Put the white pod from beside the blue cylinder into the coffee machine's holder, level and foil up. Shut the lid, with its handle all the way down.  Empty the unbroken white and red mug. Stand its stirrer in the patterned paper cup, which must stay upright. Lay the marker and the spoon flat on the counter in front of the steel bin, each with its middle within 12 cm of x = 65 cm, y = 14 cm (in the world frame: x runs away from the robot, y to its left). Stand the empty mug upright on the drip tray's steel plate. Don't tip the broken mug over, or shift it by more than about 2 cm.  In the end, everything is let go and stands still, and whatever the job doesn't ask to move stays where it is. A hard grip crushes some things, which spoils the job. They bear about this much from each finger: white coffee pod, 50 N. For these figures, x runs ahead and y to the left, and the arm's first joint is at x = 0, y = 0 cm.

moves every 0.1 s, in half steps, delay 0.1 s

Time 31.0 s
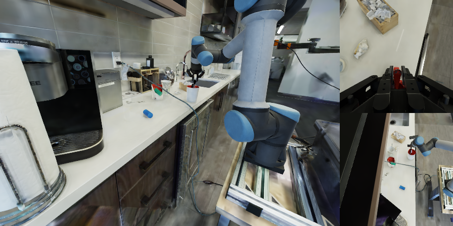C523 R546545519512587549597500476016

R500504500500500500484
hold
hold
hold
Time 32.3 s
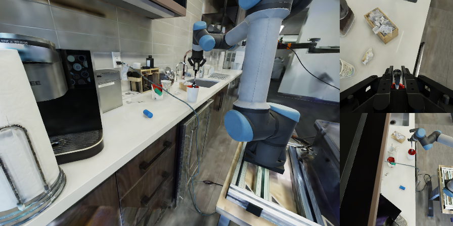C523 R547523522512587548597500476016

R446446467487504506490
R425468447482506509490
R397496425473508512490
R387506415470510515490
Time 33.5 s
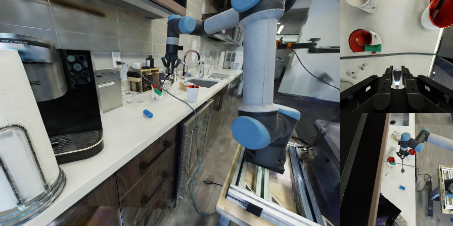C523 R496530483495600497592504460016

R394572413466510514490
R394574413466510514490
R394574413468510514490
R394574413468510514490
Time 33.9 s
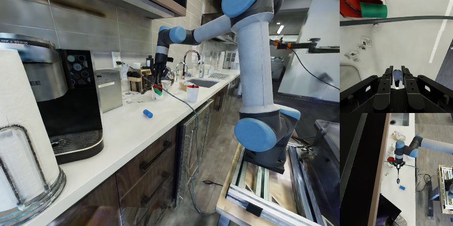C523 R476544468485596477589503454016

R403580420471508511490
R411586425474506508490
R429590442483504507490
R442590453490504505490
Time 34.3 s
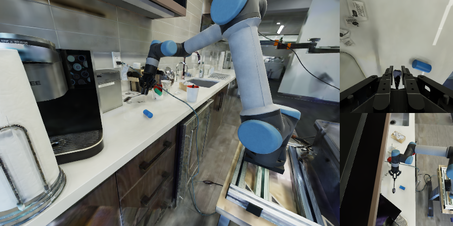C523 R459558453477590462586500449016

R458586469495502502490
R467580474
R482558485
R492540491
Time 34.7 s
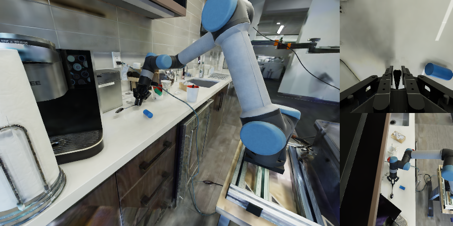C523 R451573448475588459586500448016

R499518497497500501517
R499508497497500501517
R501502498499500502517
R500500500500500500509
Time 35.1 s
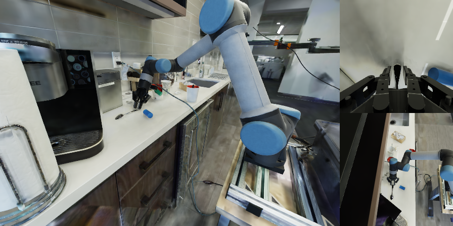C523 R451577447475587458586500448029

hold
hold
hold
hold
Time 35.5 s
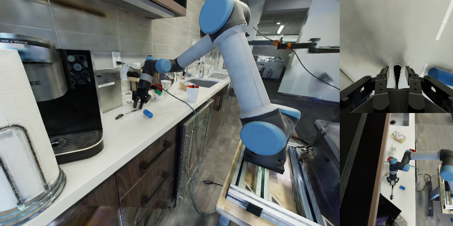C523 R451577447475587458586500448033

R501486503
R502474505
R512438515502500501500
R519412524504498499500
R548390540518494498500
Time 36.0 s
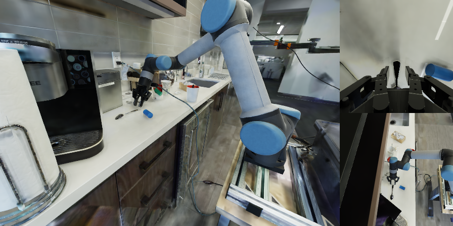C523 R452571448475587458586499448033

R572390550531488496500
R600394560544484494505
R608402560547480493505
R617412565549480492506
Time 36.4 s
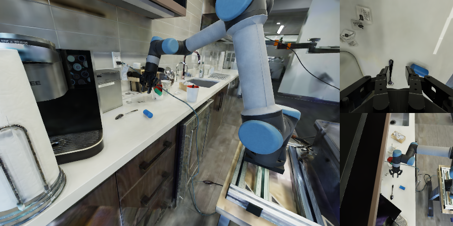C523 R466552457481595475589506456036

R619418566549480492500
R626436571547482493500
R629450574545482492500
R634472578542484493500
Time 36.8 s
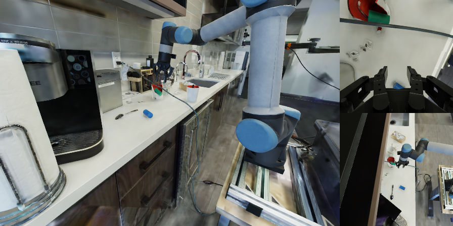C523 R488539470487599502595513470039

R636482578541484493500
R636500578538486494500
R634508578535486495500
R634520578534486495500
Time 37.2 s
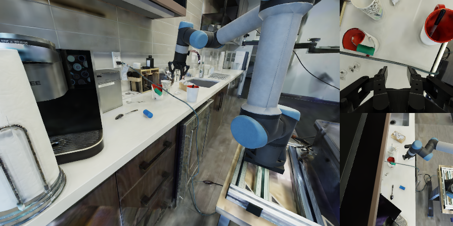C523 R512537484490596526598515483039

R634524578532488494500
R616526569527490495500
R602522560522492497500
R569514540516494497500
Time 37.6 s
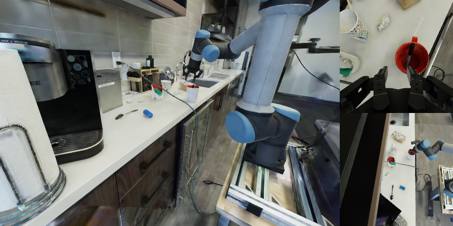C523 R535542497490590543599514493039

R549508525511496498500
R518502508
R509500503
hold
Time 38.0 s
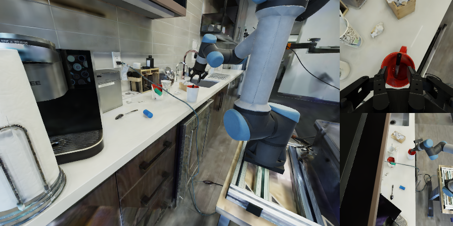C523 R542543502490587548599513497039

hold
R501504504493500502500
R502510507486502504500
R501526515472506507484
R502536520463510509484
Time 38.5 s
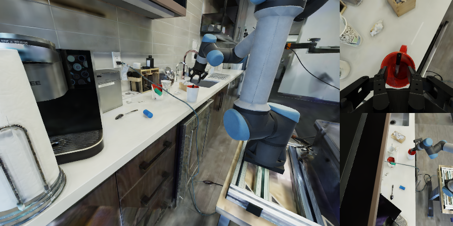C523 R543545502489590543599514495039

R499548523470508507482
R497552520484504505500
R495550515
R495542513
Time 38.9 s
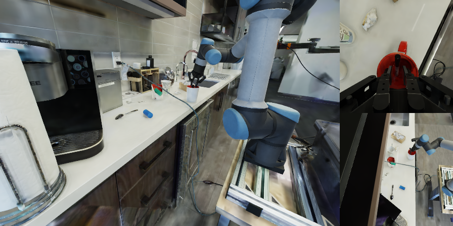C523 R542553506487595529598517489020

R496534511
R497530509
R499518504498500499491
R498510499498500499491
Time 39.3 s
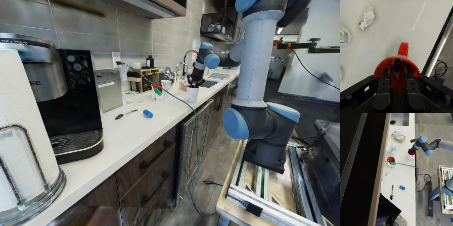C523 R542558508486595529598517489020

R498504499498500499481
R500504500500500500488
R500504500500500500488
R500504500500500500488
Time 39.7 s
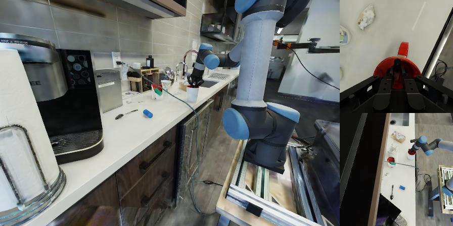C523 R541559508486595529598517489012

hold
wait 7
R501492503
R505478504
R511444512
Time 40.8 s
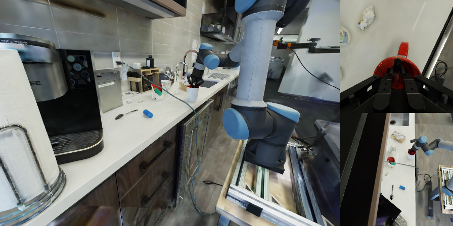C523 R542558508486595528598517489012

R517416518
R521384526
R523372527
R511386512497502501490
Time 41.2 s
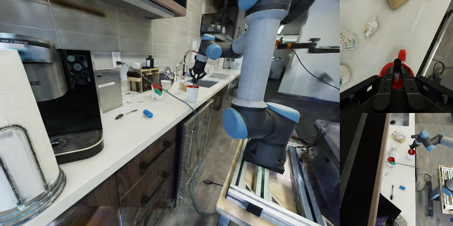C523 R544543511487595528598517489012

R497410497495506502490
R465450465487512506490
R445470445482516511490
R417492417474520514490
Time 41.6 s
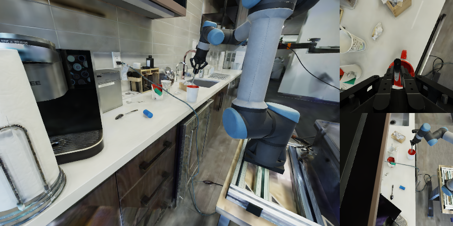C523 R542529509486596523597519483012

R405500402470524515490
R393510392468526514490
R393514392468526514490
R393520392470524515490
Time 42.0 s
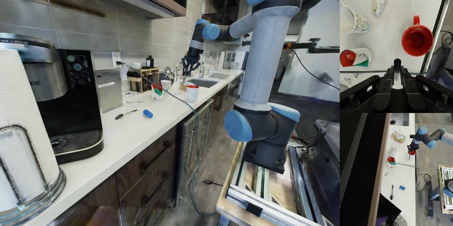C523 R525531491479598507591522465012

R396526390469524517490
R396532390471524516490
R398534391470524515490
R397536393470524513490
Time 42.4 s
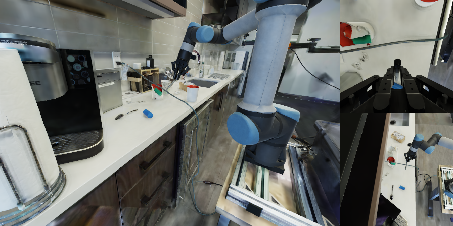C523 R506536472469595492582522447012

R397538393470522515490
R395542394471522516490
R395542392470522515490
R397542393470524513490
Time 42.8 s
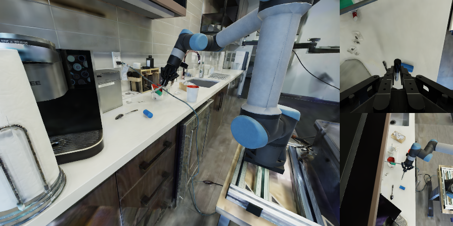C523 R487543452459589480571518432012

R399542394470524513490
R398544396470524513490
R396544395470522515490
R405554402473520512490
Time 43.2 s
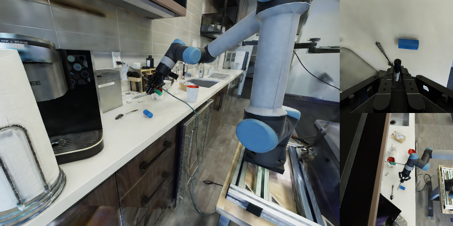C523 R468550433447580471559510419012

R412566406475518511490
R432580428483512507490
R445586443488508504490
R464586462493504502490
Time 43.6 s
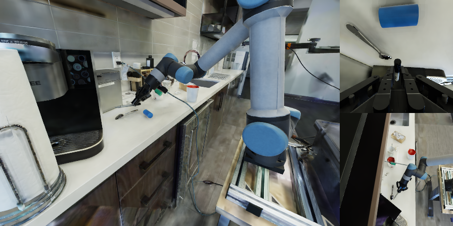C523 R453562418439572467550502413012

R472580469
R487558483
R494540492
R501518498500500500518
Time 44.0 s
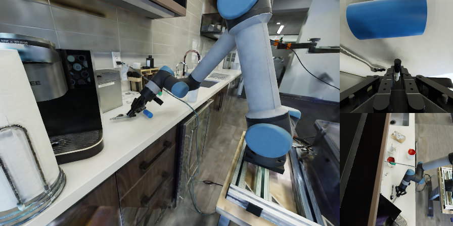C523 R448575413438571466548500413012

R501510498500500500518
R501502498500500500518
R499502497500500500508
hold
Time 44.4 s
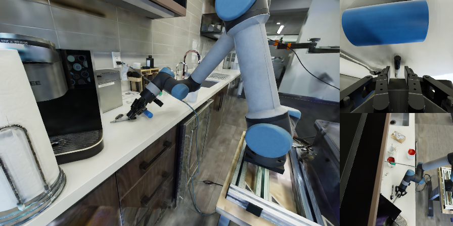C523 R448576413438571466548500413029

hold
hold
hold
R505488504
R509476505
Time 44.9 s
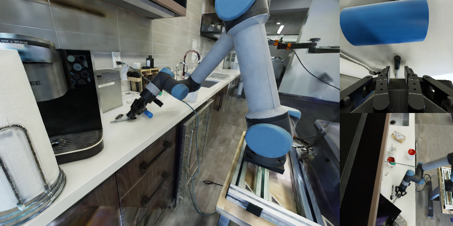C523 R448576413438571466548500413029

R521444513503500499500
R531420521505498498500
R553400543521488488500
R567398563537478479500
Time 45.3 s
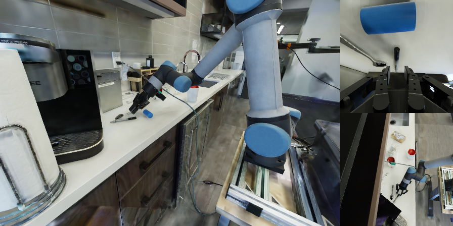C523 R453567415440573467549501413029

R577404579552468471506
R577410583557466471506
R579418584559464469509
R580418587559466469500
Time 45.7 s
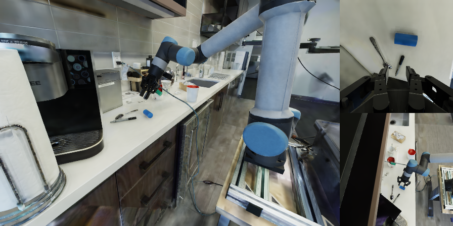C523 R466551429460590482566515427035

R587428591560466468506
R590434594558466467500
R600448602557466469505
R603456607555466470500
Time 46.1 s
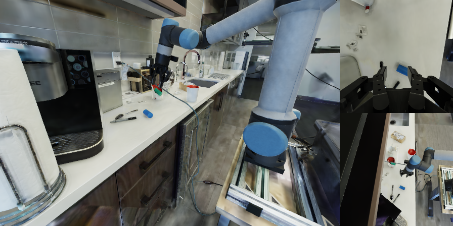C523 R482539445481598511584522451042

R609474609552468471500
R609482609550470471500
R610498610547474474500
R610504610544474477500
